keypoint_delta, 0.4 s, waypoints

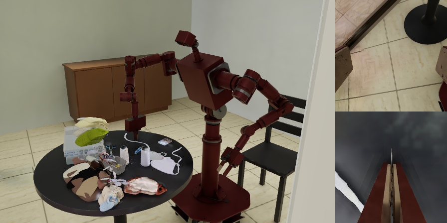R -208 838 1794, -1 100 0, 68 0 73, 0. L 309 904 1484, -58 73 -36, -29 23 93, 74. Base. Camera 850, 0 34 94, 100 0 0

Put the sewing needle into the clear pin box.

R516470501505501503495501499 B500500500
